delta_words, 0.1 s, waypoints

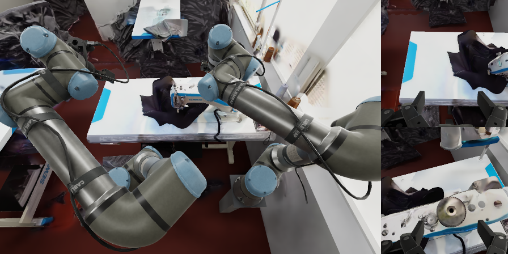R 119 582 662, 12 88 46, 97 1 -25, 87. L -386 512 543, 0 87 48, 100 -1 2, 87. Camera 928, -1 85 52, 100 2 0

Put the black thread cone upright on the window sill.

R right 3 down 15 away 7 tipaway 0
